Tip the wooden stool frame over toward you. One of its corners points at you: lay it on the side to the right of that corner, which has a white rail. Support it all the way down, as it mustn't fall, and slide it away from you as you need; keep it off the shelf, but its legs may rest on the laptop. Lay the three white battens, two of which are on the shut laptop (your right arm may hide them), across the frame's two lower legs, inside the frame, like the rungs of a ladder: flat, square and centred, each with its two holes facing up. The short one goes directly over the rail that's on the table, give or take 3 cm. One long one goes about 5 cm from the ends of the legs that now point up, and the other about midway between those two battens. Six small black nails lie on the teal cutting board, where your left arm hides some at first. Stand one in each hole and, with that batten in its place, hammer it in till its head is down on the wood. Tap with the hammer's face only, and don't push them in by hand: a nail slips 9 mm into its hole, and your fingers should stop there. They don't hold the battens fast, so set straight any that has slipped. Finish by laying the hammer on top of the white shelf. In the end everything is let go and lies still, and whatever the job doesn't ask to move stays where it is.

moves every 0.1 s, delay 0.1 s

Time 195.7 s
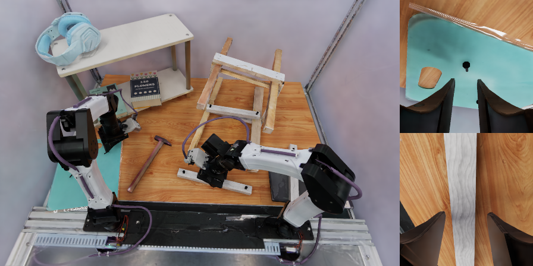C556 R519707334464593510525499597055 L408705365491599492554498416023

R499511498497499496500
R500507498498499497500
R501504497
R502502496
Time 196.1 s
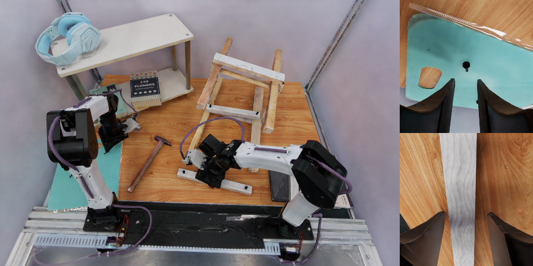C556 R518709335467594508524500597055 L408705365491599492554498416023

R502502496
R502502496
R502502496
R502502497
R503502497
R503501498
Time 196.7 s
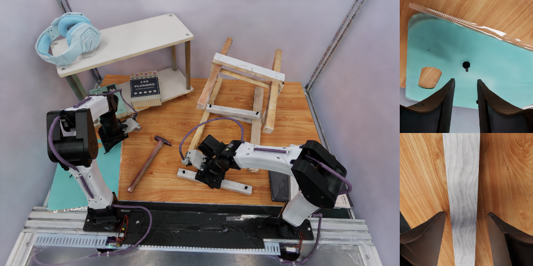C556 R518709334467594508524500597055 L408705365491599493554499416023

R503501498
R503501498
R503501498
R503501498
R503501498
R502501499
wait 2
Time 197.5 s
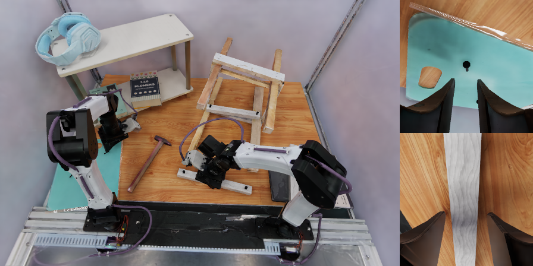C556 R518709334467594508524500597055 L408705365491599493554499416023

hold
R501501500500500500460
R500501500500500500460
R500501500500500500460
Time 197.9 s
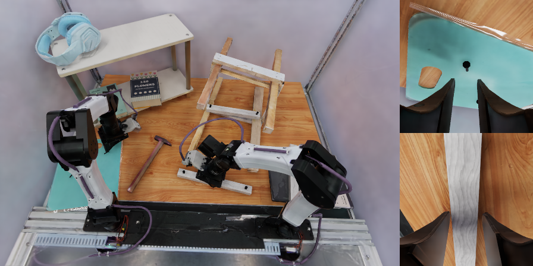C556 R518709334468594507523500597036 L408705365491599493554499416023

R500501500500500500471
R501501500500501500471
R501501500500500500471
R506494496498500497490
R512487492497500495490
R516473491496499494490
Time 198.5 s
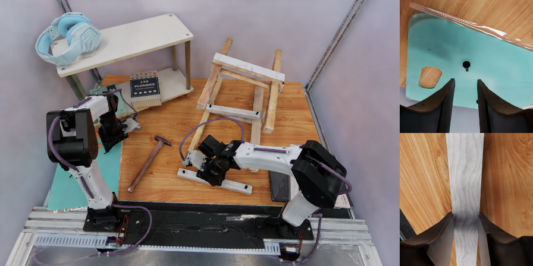C556 R519709334468594507523501597030 L408705365491599493554499416023

R518459492496498494490
R521447506498495499490
R522440522500493505490
R526446544502495508490
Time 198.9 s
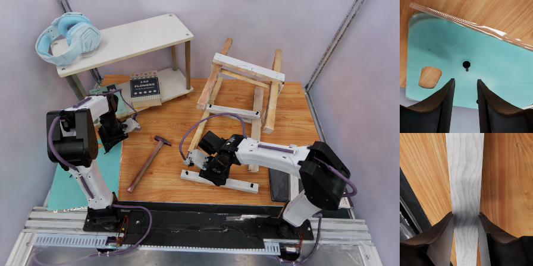C556 R523701332473596502520504598030 L408705365491599493554499416023

R531456558504497507490
R526473566503497505490
R521487569502497503490
R513501574500497501490
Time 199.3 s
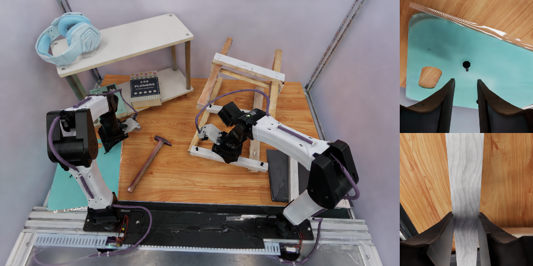C556 R532689352467594507523501597030 L408705365491599493554499416023

R509507576500498500490
R505505571501499501490
R504503565502500502490
R502498550503501503490
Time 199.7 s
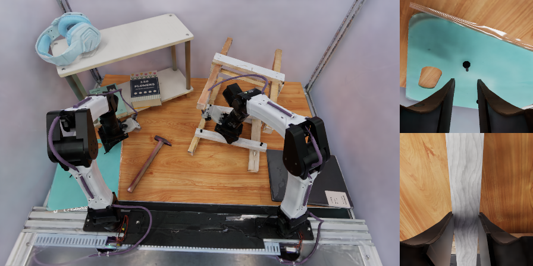C556 R535694376469595506524502597030 L408705365491599493554499416023

R500494541503502504490
R499492524503502503490
R498490513502501503490
R499490504
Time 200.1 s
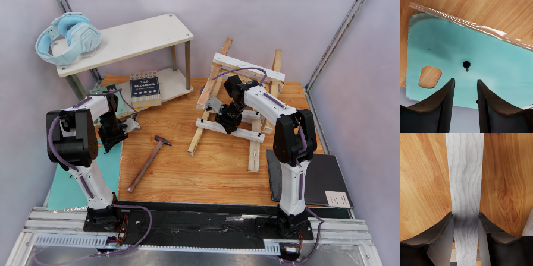C556 R536696388469595509526500597030 L408705365491599493554499416023

R499490504
R499490504
R499490504
R499491504
R500494503
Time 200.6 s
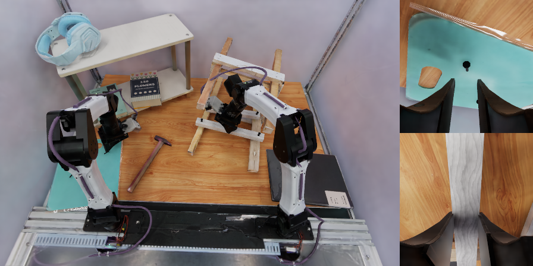C556 R535695388468594509525500597030 L408705365491599493554499416023

R501496501
R500497500
R500498500
R500498500
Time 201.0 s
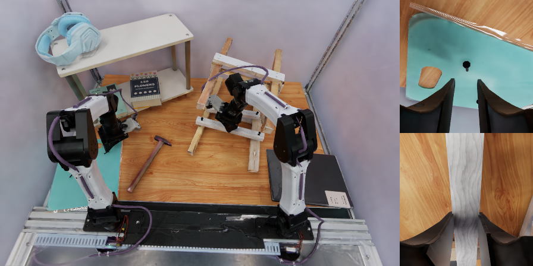C556 R536695389467594509526500597030 L408705365491599493554499416023

R500498501
R500498501
R499498501
R499498501
R500498501
R500498500
hold
R501501505
R502503509
R502505512
R503509511
R503514506497500499490
R502520502496500498490
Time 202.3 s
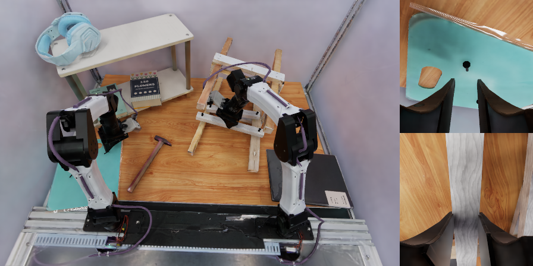C556 R536692393466593513526496596030 L408705365491599493554499416023

R501521500496500498490
R501521500496500499490
R501521501497500499490
R501520501497500499490
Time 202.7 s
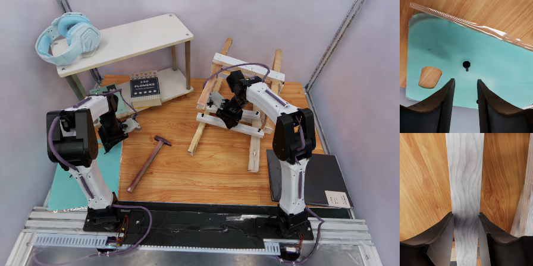C556 R536694393466593512526498596030 L408705365491599493554499416023

R501518501
R501517500
R501516500
R500516500
R501516500
R501515500
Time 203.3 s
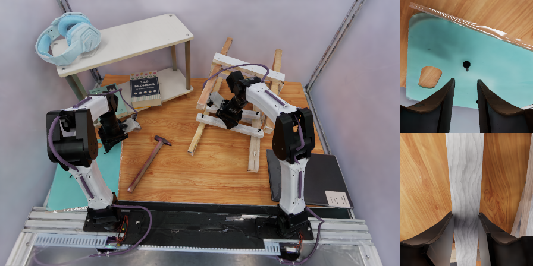C556 R536695393466593511526498597030 L408705365491599493554499416023

R501512499
R501507498
R500503498
hold
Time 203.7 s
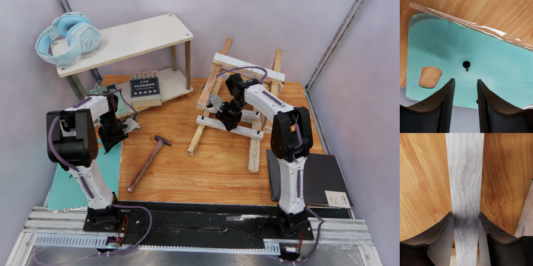C556 R536699393467594509526500597030 L408705365491599493554499416023

hold
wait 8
R500499500500500500531
R500499500500500500531
R500499500500500500529
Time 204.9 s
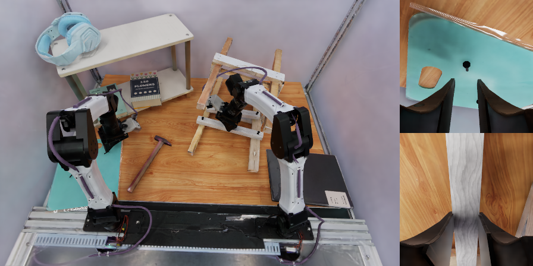C556 R536699393467594509526500597044 L408705365491599493554499416023

hold
hold
hold
hold
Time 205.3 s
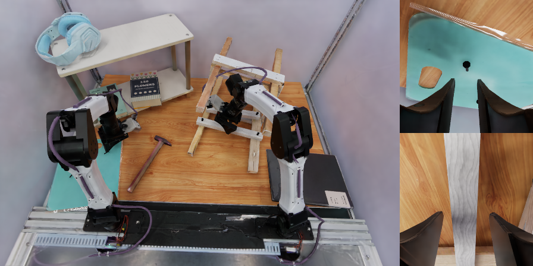C556 R536699393467594509526500597060 L408705365491599493554499416023

R501490500
R501481499
R501473499
R500467500
R497474492502502501500
R494483483504504501500
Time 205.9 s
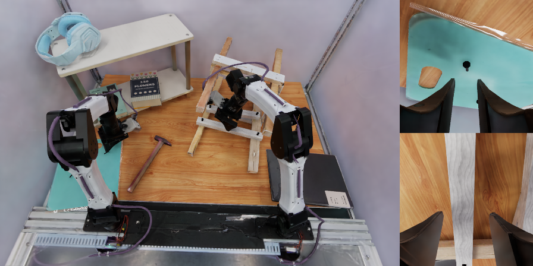C556 R536694394466594510526499597060 L408705365491599493554499416023

R493492460503505501500
R489493446504506501500
R485492434506505500500
R484492429507506500500
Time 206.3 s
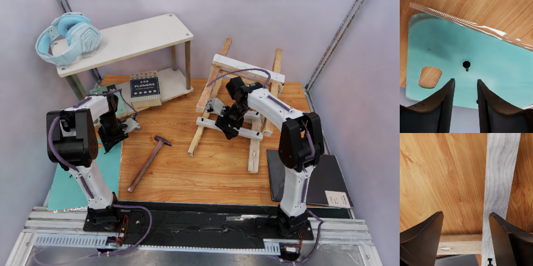C556 R536693379467594508528501596060 L408705365491599493554499416023

R487496428506508500500
R490499429506509499500
R503502442509513495500
R515504452513516491500
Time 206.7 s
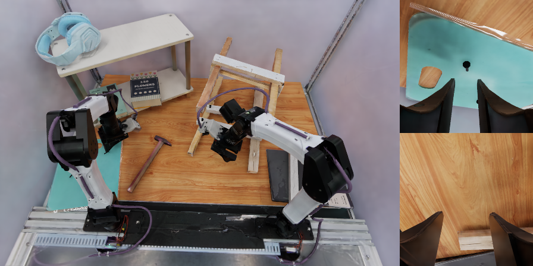C556 R532692352468594511529498596060 L408705365491599493554499416023

R532504470519521486500
R543503484524525482500
R552501497528528480495
R557500505531530480495
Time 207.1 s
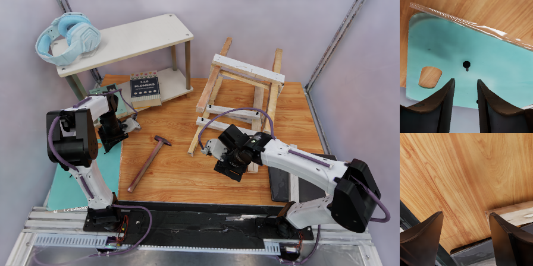C556 R540694338482595527538482591059 L408705365491599493554499416023

R563500506531532481494
R566500505530533482500
R565498505527534486500
R564498504524534490500
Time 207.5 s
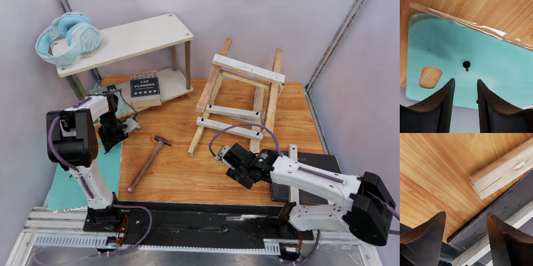C556 R556696336507587549553455572053 L408705365491599493554499416023

R563497502520534495500
R563497501517534499500
R557494506515532507500
R548494509515529513500
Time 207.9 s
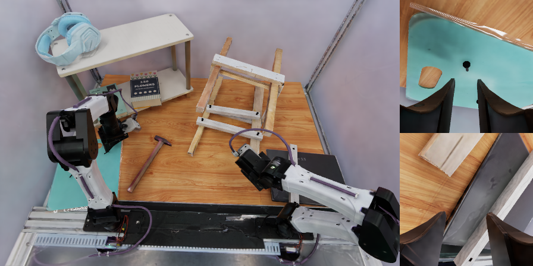C556 R572697336524579557571446545053 L408705365491599493554499416023

R540492513515524520500
R531492515514519525500
R527491517514516528500
R524491517514515530500
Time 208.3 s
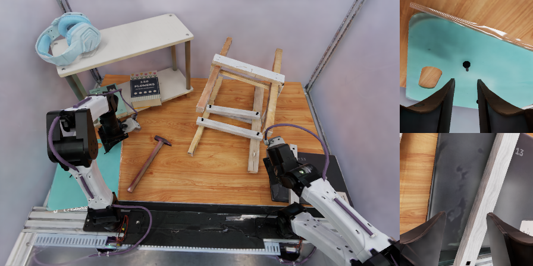C556 R588694338526575560591461510053 L408705365491599493554499416023

R523494514513514527500
R522496511511514524500
R517498507508511516500
R515499505505510511500
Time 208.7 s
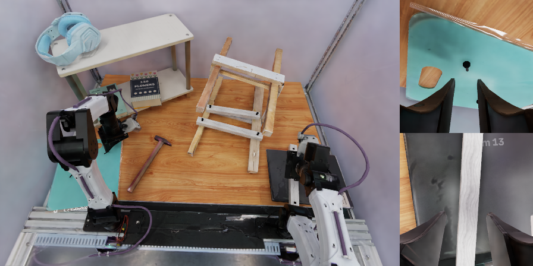C556 R599692338522574563597487481053 L408705365491599493554499416023

R509500505503505505500
R505499506502502502500
R503497507
R504497507
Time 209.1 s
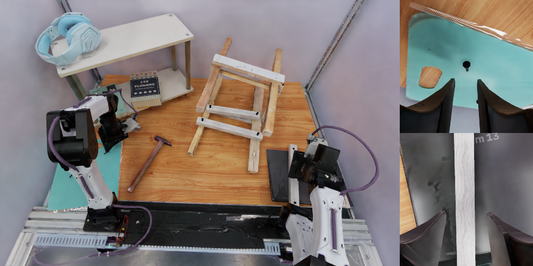C556 R601692338520575563597495475053 L408705365491599493554499416023

R505497507
R505497507
R504497506
R504497504
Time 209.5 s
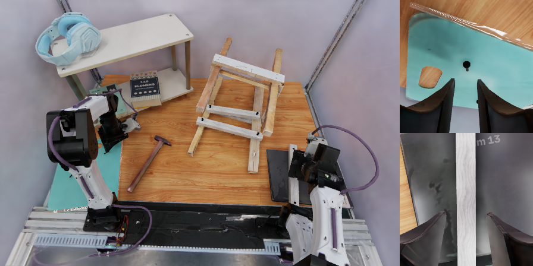C556 R601692339520575564597495476053 L408705365491599493554499416023

R503498502
R502498501
hold
hold
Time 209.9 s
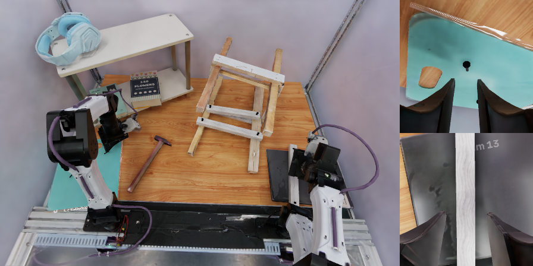C556 R601692340520574565597495476053 L408705365491599493554499416023

hold
hold
R501511500496501501500
R501521501492501503500
R501521501492500503500
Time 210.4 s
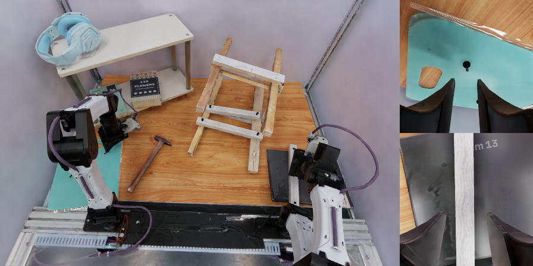C556 R602692340521574564597494476053 L408705365491599493554499416023

R500524502492500504500
R500521502494500503500
R499520502495500503500
R499516501496500502500
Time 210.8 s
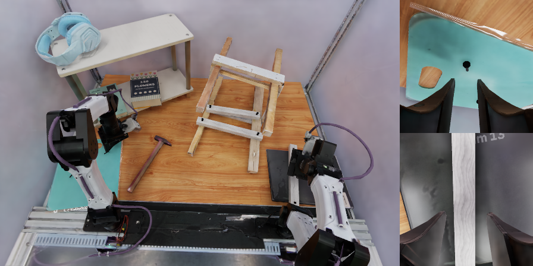C556 R602699341518581556597495476053 L408705365491599493554499416023

R498514500496500502500
R498513499497500502500
R499514499496500502500
R499515499496500502500
